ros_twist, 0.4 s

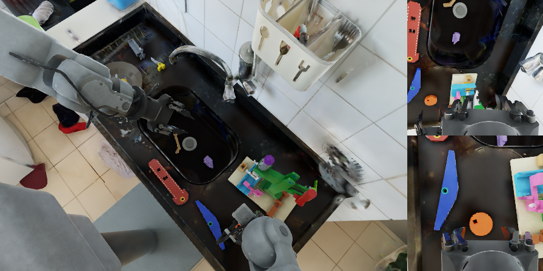R 389 -251 233, 7 6 -100, 100 -1 7, 71. L 433 56 472, 47 -36 -81, 88 29 38, 40. Camera 293 -157 1080, 23 25 -94, 73 -68 0

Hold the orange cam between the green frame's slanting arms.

right_twist: {linear: {x: -0.001, y: -0.027, z: -0.011}, angular: {x: -0.07, y: 0.09, z: -0.02}}
right_gripper: {position: 0.072}
left_twist: {linear: {x: -0.015, y: 0.036, z: 0.005}, angular: {x: 0.10, y: -0.03, z: -0.09}}
left_gripper: {position: 0.041}
